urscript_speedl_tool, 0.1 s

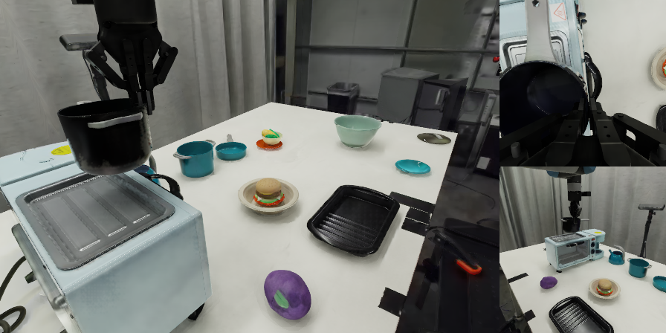R -165 109 426, -2 100 -2, 75 3 66, 5. Camera 442, -1 46 89, 100 3 0

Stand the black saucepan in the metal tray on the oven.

speedl(in_tool([-0.002, -0.014, 0.007, 0.00, 0.00, 0.00]), a=5)
rq_move(255)
